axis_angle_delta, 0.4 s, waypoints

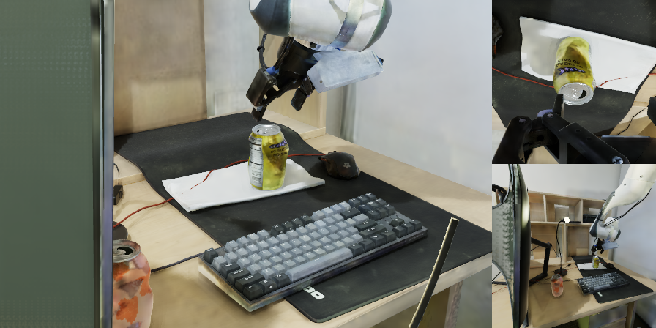R 668 72 177, 49 6 -87, -17 99 -3, 88. Camera -197 609 484, 81 -45 -37, -48 -87 0

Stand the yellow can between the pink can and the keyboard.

position: 2.7 -2.3 0.1; rotation: 0.70 -0.01 -0.71 2.3; gripper: 8.8
